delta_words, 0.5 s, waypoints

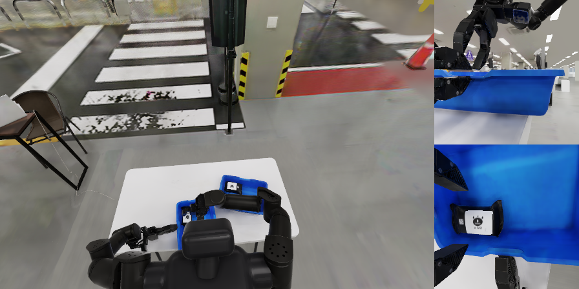R -186 1168 458, -38 91 14, -92 -36 -16, 84. L -277 1193 391, 96 0 26, 0 100 0, 10. Camera 1268, -2 75 66, 100 2 0

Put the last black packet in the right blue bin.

R left 27 down 72 near 6 tipnear 1 cw 3 open 1 L right 0 close 10
